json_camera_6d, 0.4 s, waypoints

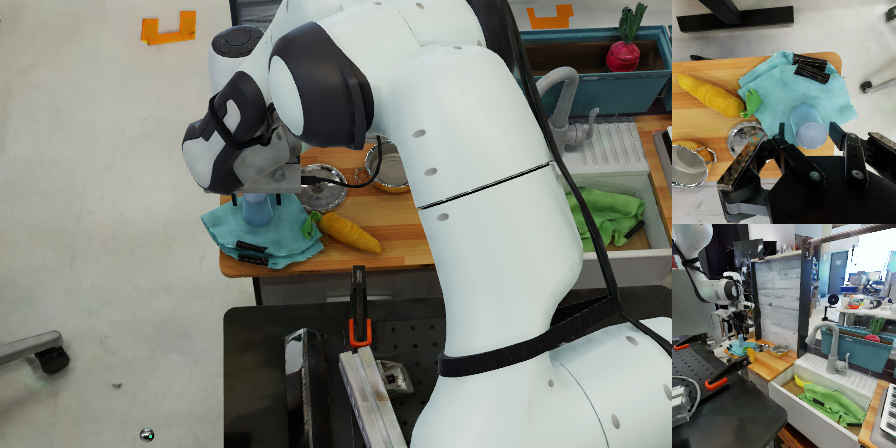R -124 -39 1411, 0 56 83, -100 1 -1, 61. Camera 1207, 0 -56 -83
{"arm": {"position": [-0.124, -0.039, 1.411], "rotation": [0.019, 0.831, -0.556, -1.000, 0.015, -0.013], "gripper": 0.061}}

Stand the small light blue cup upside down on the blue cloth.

{"arm": {"position": [-0.124, -0.070, 1.350], "rotation": [0.019, 0.831, -0.555, -1.000, 0.016, -0.009], "gripper": 0.085}}
